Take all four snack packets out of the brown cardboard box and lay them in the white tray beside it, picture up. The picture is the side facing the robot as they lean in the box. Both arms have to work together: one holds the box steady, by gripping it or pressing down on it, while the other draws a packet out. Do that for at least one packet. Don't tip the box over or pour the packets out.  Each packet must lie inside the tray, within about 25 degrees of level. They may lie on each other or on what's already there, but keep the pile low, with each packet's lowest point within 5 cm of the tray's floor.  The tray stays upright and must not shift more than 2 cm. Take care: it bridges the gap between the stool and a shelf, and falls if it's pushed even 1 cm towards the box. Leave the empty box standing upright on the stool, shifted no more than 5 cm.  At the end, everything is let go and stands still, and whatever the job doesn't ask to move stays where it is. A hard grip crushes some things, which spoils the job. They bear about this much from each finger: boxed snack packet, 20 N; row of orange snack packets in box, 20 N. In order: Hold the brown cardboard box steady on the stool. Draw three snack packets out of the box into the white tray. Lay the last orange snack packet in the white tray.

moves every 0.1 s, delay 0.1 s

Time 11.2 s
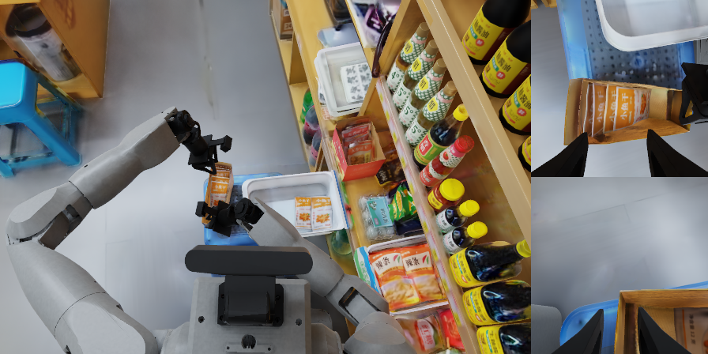C565 R446814345431572507513503599023e563790269 L455784383536591480495480402046e366722311

R499500498500500500492 L498512499
R499500498499499500492 L500510499
R499499497499499500493 L501506500
R499499498500499501494e495502495 L500506500
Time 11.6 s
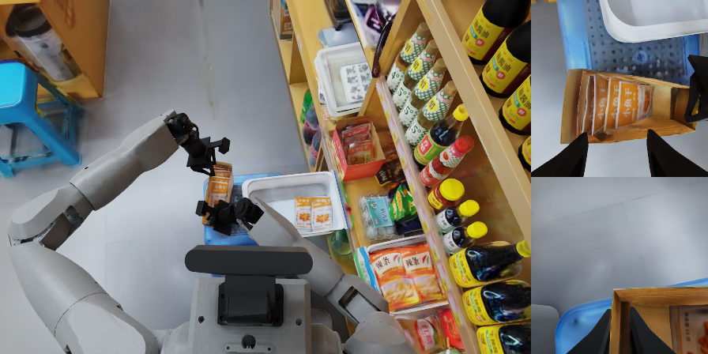C565 R447814346432573508514502599011e563790269 L453788383536591479496480402046e366724310

R498499499500500501495e495503494 L500507499
R497499498500500501495 L500508500
R498497499500500500495 L500508499
R499497501 L502504499
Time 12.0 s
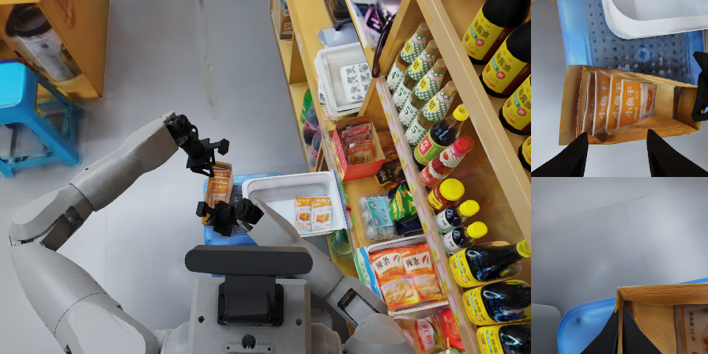C565 R446815345432573507514503599003e562790268 L453791383536591479496479402046e366724310

R499497501 L502502499
R499497501 L502501500
R499497500500499501506
R499498500
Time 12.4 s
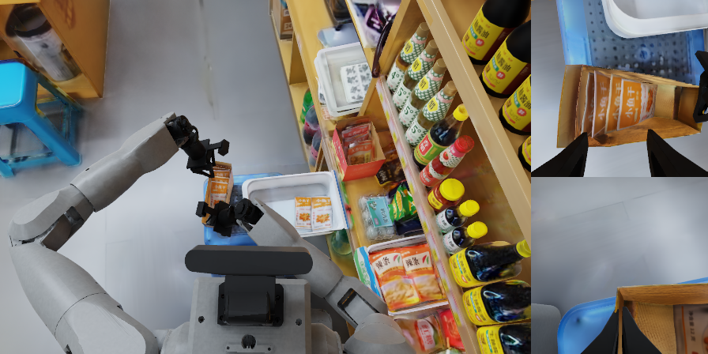C565 R447815345432573507514503599003e562790268 L453791383536591479496479402046e366725310

hold
hold
hold
hold
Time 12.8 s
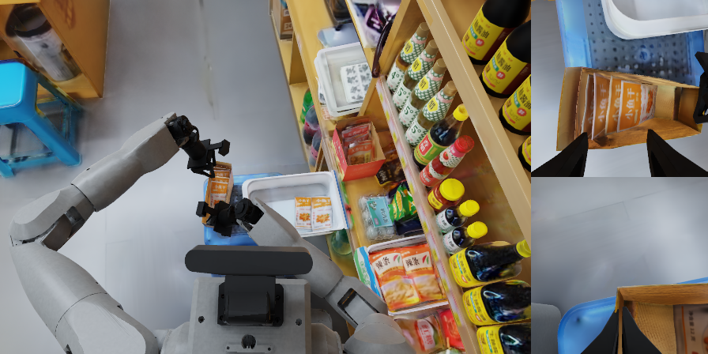C565 R447815345432573507513503599003e562790268 L453791383536591479496479402046e367725310

hold
L502503500
L505506500
L504508500
L502508499
L500507499
L500506500
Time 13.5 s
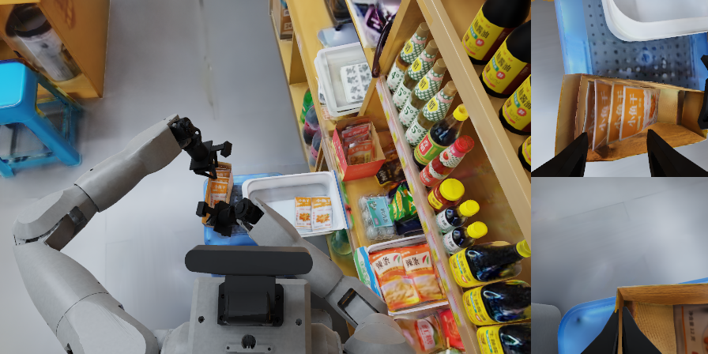C565 R447815345432573507513503599003e562790268 L454794383536591479496479402046e368726311

L500506500
L500506499
L500505498
L500506498
